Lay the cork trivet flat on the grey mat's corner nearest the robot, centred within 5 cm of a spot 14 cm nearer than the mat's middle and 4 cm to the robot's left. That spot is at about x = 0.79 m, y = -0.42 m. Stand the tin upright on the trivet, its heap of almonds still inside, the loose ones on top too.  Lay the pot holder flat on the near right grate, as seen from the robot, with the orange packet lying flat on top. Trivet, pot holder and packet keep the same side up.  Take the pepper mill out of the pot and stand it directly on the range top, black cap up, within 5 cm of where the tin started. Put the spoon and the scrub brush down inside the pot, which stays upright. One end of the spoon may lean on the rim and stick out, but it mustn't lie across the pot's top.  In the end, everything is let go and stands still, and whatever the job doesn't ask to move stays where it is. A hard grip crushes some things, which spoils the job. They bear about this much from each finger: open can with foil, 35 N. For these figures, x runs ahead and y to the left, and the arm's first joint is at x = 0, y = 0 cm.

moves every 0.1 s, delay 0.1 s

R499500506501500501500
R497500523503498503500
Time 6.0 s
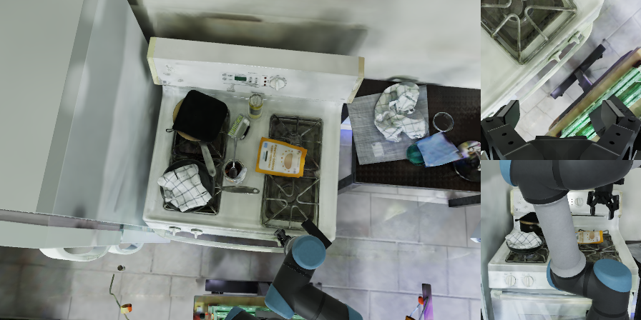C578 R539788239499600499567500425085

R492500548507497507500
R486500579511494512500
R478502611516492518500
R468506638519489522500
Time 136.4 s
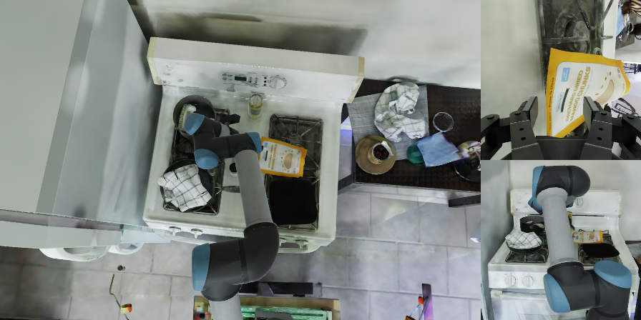C578 R517840332575565486563424488048

R518517498
R516514498
R514512498
R513510498
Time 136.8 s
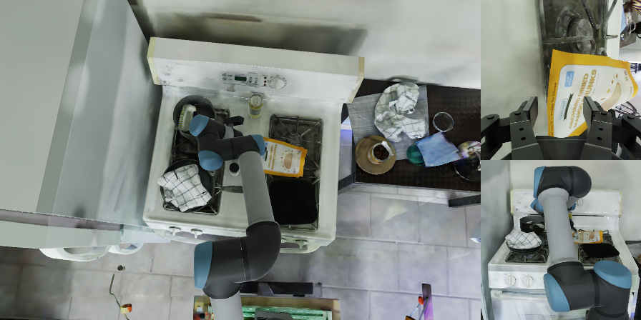C578 R520844332575564486563424488048

R511507499
R509506499
R507504500
R506503500
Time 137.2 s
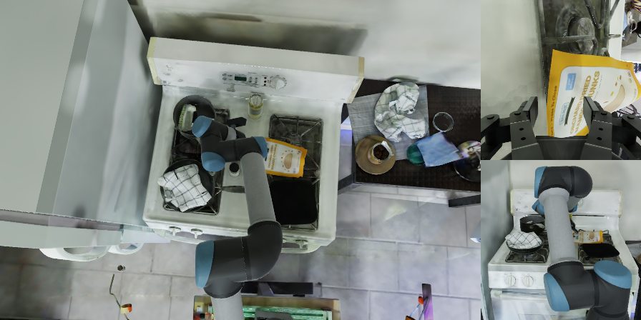C578 R522846332575564486563424488048

R505502500500500500460
R504501500500500500460
R503501500500500500460
R503500500
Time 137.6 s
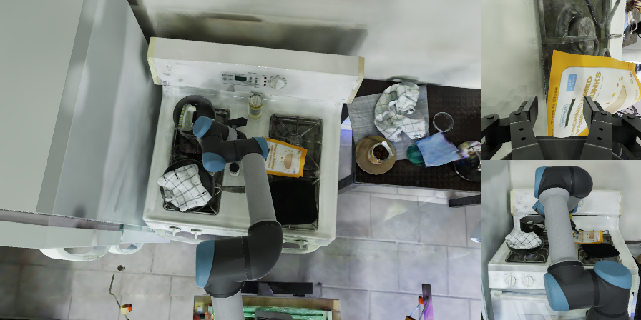C578 R522846331575565486563424488042

R503500500500501500464
R502499500500501500475
R502499500500501500478
R501500500500500500480
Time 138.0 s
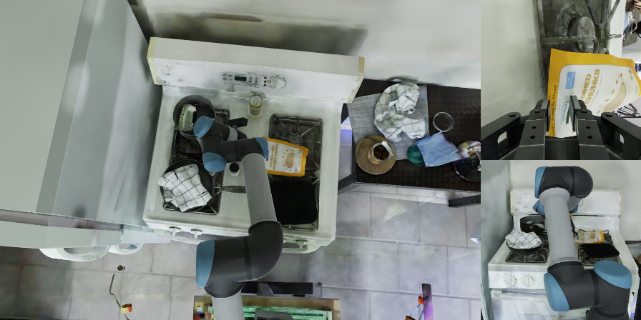C578 R523846331575564485563424488019

R500500500500500500481
R500500500500500500482
R500500500500500500482
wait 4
R500479500499500495490
R500457500498500491490
R502437500497500487490
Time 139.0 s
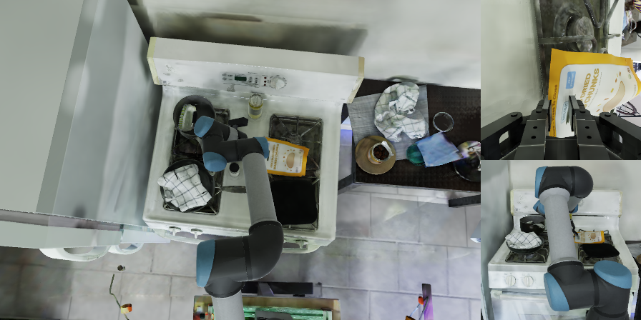C578 R524844331576563485562422488016

R503423500497500485484
R504415500497499485487
R505410499498499485490
R504429500499499489491
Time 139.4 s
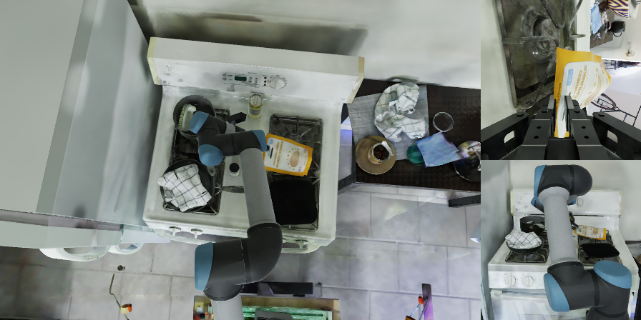C578 R525827331583553482552415490008

R502449500499499492491
R500469500500499495492
R499482500
R498489500
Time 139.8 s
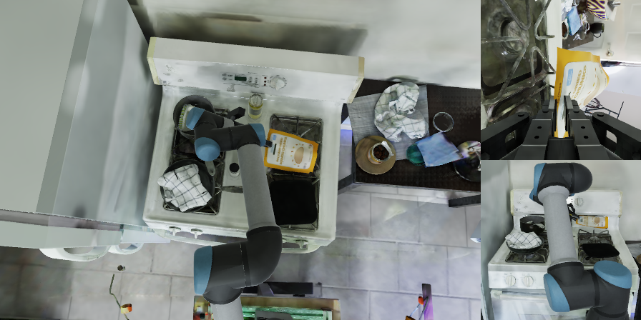C578 R526816331586547482546412492008

R497492500
R497494501
R498496501
R499498501
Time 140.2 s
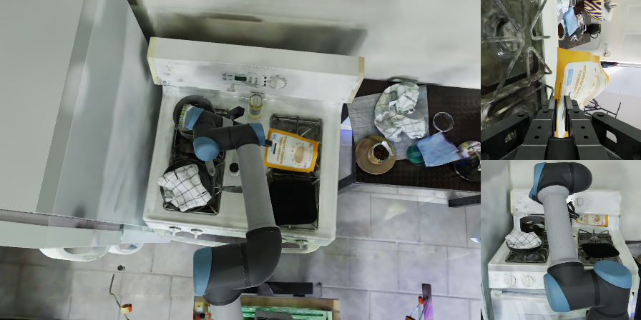C578 R526814331587546483546411491008

hold
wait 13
R503504494500504500493
R505506489501508499493
R508508484501511498493
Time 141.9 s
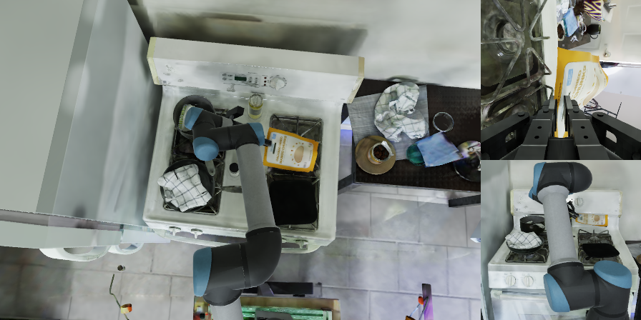C578 R526815331587547482546412491007

R509509482501514497493
R508507484501512498493
R508507484501512497493
R509508483501513497493
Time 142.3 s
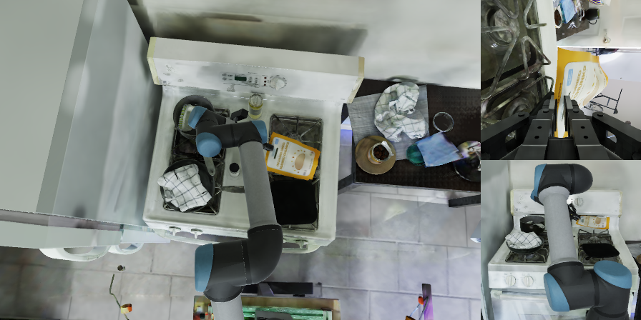C578 R528816327585545474543411486007

R509508482502514497493
R510509481502515497493
R508507484502512498493
R508507483501512498493
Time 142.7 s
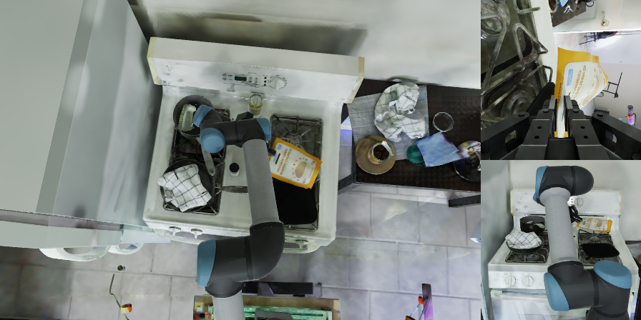C578 R530819322583544464539410479007

R508508483501513497493
R509508481501514497493
R510509481502515497493
R508507484502512497493
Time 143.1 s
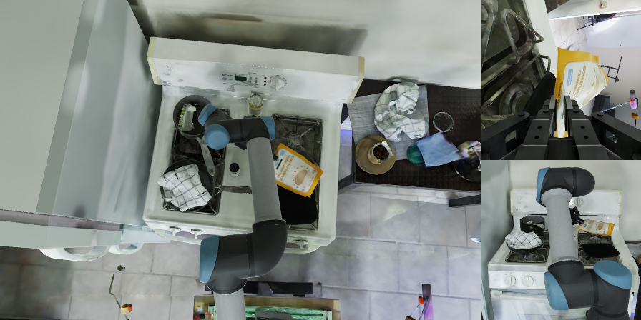C578 R532821318579542456534410475007

R508508483502513497493
R508508483501513497493
R509508482501514497493
R510509481501514497493
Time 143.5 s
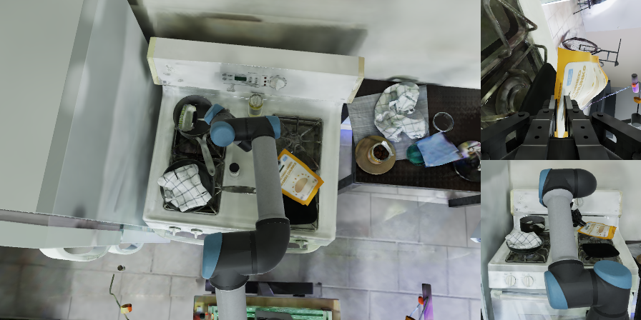C578 R534823314575541448529409470007

R508507484501512498493
R508508483501512498493
R508508483501513498493
R509510481501514497493
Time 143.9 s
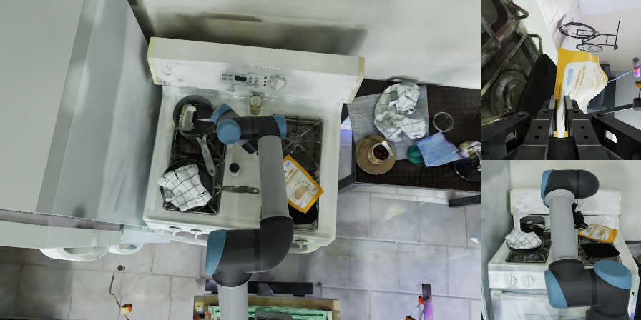C578 R536825310570540441524409466007

R509510480501514497493
R508509482501513497493
R508512484501511497493
R508514485501510498493
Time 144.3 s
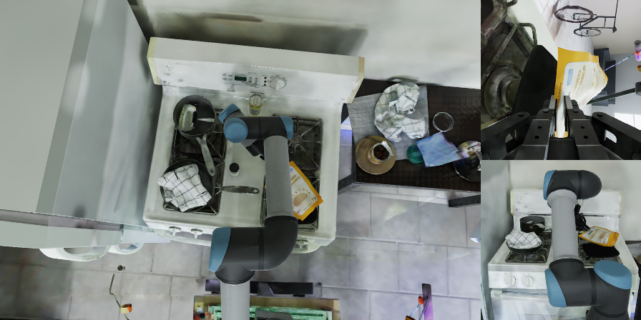C578 R538827305564540434518409463007

R508516486501509498493
R508518486501508498493
R506515488500506499493
R504517491500504499493
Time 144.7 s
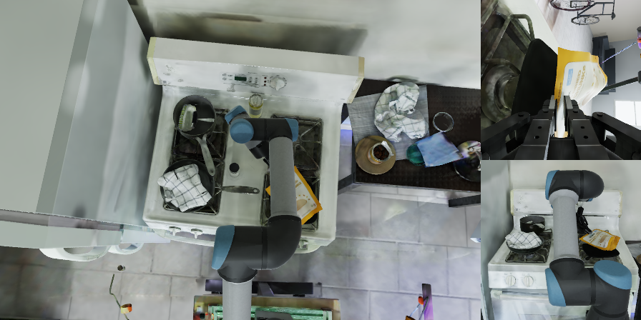C578 R540830302560539430514409461007

R503518494
R502518497
R501517498
R501513499
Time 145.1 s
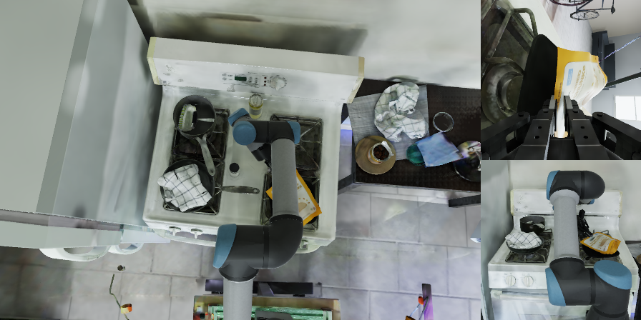C578 R541834301558539429513409460007

R500510499
R500506499500500500531
R500504499500500500531
R500503500500500500531
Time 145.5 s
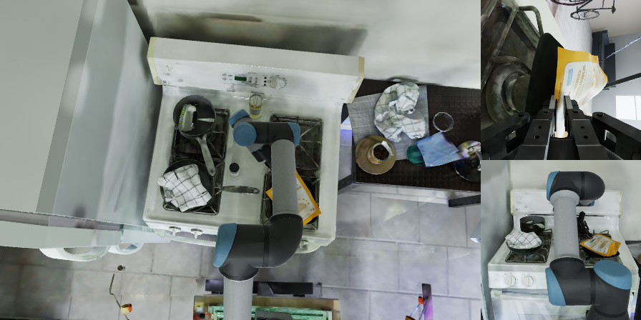C578 R541836300558539429512409460007

R500502500500500500531
R500501500500500500521
R500501500500500500507
hold
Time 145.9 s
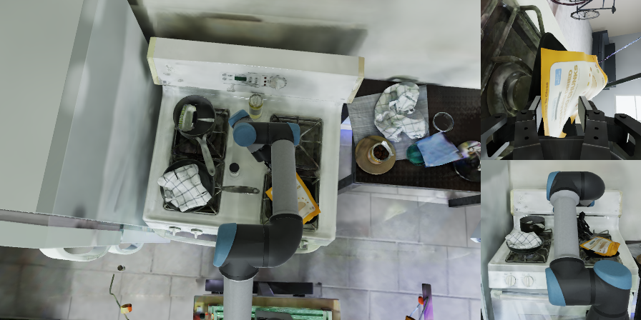C578 R541837300558539429512409460038

hold
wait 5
R499500501505500504500
R499502502510500508500
R496502505513500511500
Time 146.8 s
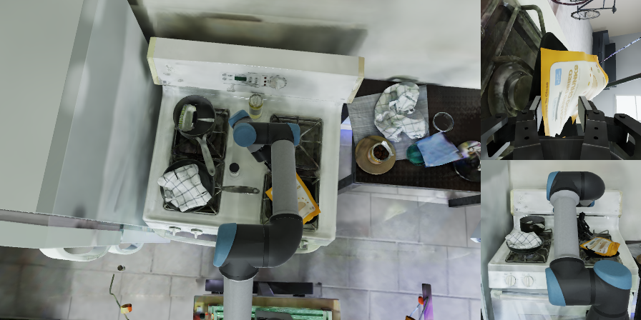C578 R541837300558541429514410459038

R494501508515500512500
R491498512513500510500
R488495515510500507500
R486492517507500505500
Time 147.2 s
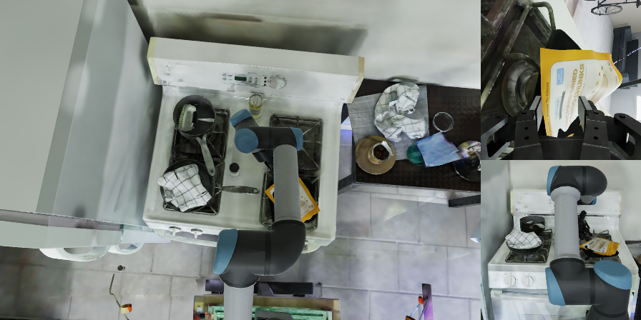C578 R540838302554552434521416450038

R487491516504500503500
R487474516508500506500
R488458514511500508500
R488440514515500511500
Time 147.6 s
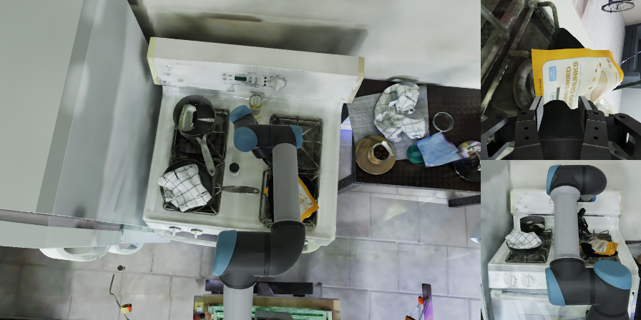C578 R537835306551559437525420445038

R487426514517500513500
R488418514519500515500
R488414514520500516500
R491432511516500512500
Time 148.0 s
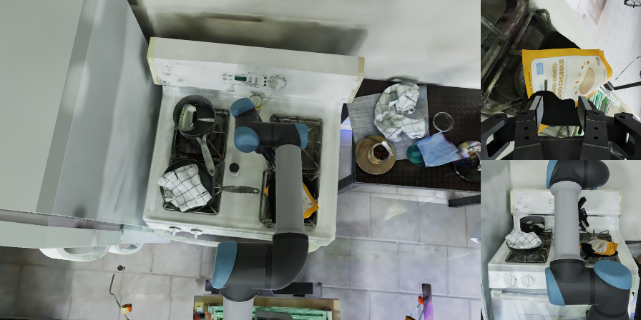C578 R534819309543572446533431435038

R494451508511499508500
R497470505507499504500
R498483503504500502500
R499490502
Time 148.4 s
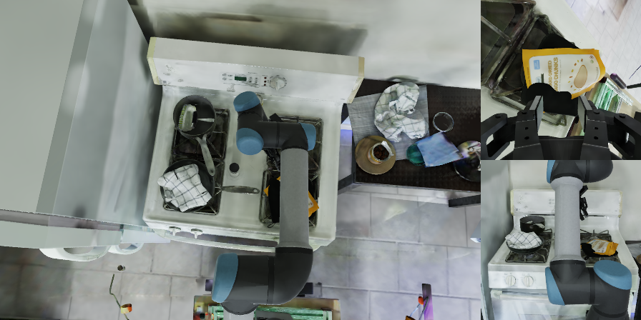C578 R533809310539579452537439430038

R500493501
R500494501
R500496501
hold
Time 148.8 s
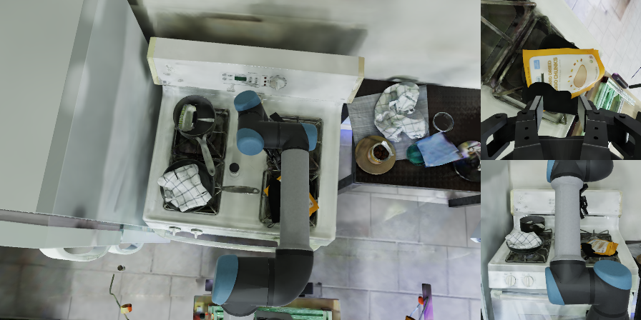C578 R533807311538580453537440429038

hold
hold
hold
R500502499
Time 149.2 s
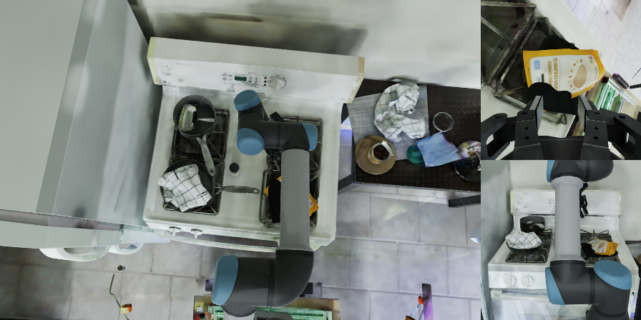C578 R533806311538580453537441429038

R500502499
hold
hold
hold
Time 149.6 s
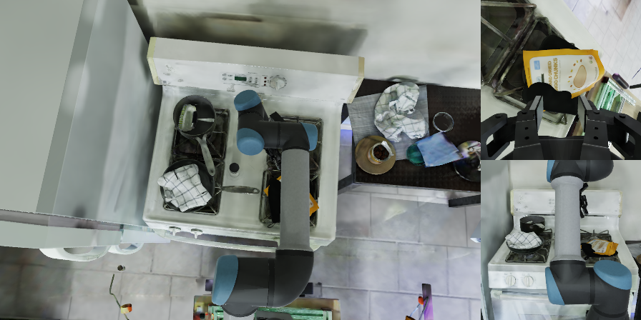C578 R533806311538580453537441429038

hold
hold
hold
hold
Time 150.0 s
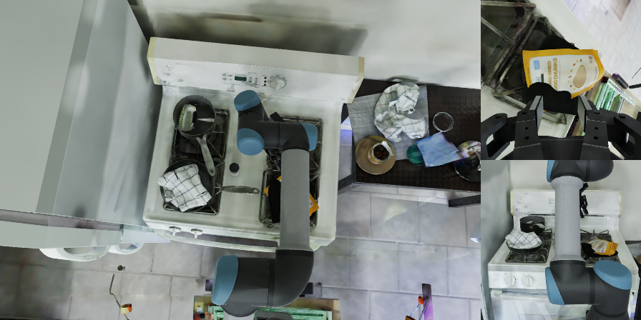C578 R533806311538580453537441429038

hold
hold
hold
hold
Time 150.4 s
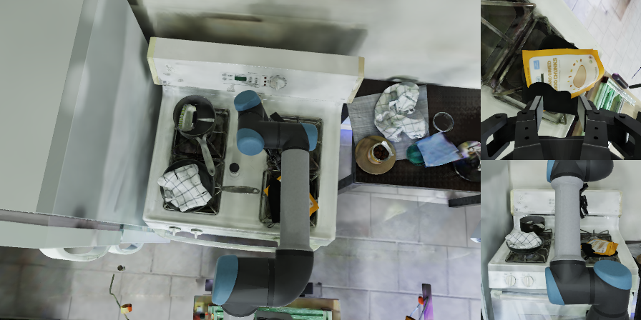C578 R533806311538580453537440429038

done
